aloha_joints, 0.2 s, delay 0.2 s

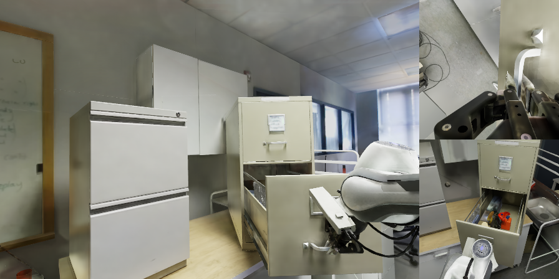R joints -31 -64 14 -167 20 131 89, 340 -104 222, 46 -13 -88, 74 -49 47, 10. Camera 45 525 531, 82 -57 3, -57 -82 -2
[-0.549, -1.119, 0.246, -2.921, 0.352, 2.288, 1.550, 0.12]

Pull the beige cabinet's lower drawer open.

[-0.541, -1.226, 0.253, -2.962, 0.346, 2.232, 1.575, 0.00]
